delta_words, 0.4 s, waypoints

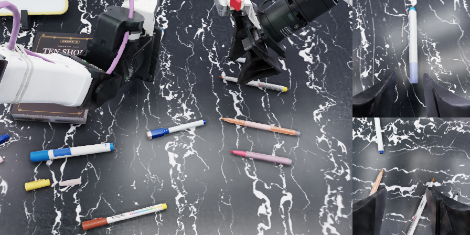R 113 603 498, -74 65 -14, -19 0 98, 49. L -62 652 559, 24 49 84, 96 3 -29, 36. Camera 701, 1 84 54, 100 -1 0

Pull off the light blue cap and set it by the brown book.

R left 8 down 3 near 4 tipnear 1 ccw 1 open 1 L right 4 down 46 near 1 ccw 2 open 1
